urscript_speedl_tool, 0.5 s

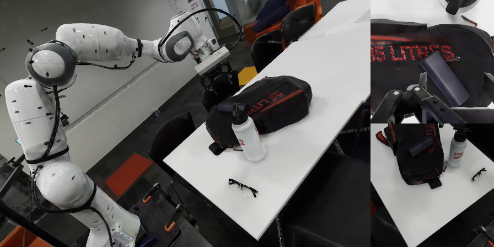R 2 350 834, 10 99 8, -99 11 -12, 71. Camera 681, -24 44 86, 88 48 0

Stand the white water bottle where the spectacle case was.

speedl(in_tool([0.184, -0.014, -0.006, -0.14, 0.11, 0.51]), a=5)
rq_move(70)
